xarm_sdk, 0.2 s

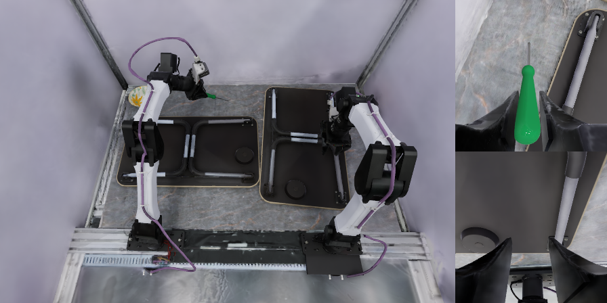R 316 -328 114, 7 0 -100, -7 -100 -1, 40. L 575 158 150, 36 -77 -53, -92 -38 -8, 22. Camera -134 17 944, 47 4 -88, 2 -100 -3
right.set_servo_cartesian([316.3, -328.4, 114.4, -179.6, -3.8, -4.1])
right.set_gripper_position(389)
left.set_servo_cartesian([575.0, 157.5, 150.2, -171.0, -57.8, -75.4])
left.set_gripper_position(210)

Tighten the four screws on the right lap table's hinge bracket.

right.set_gripper_position(390)
left.set_servo_cartesian([626.7, 171.8, 151.2, -179.2, -71.4, -63.3])
left.set_gripper_position(0)
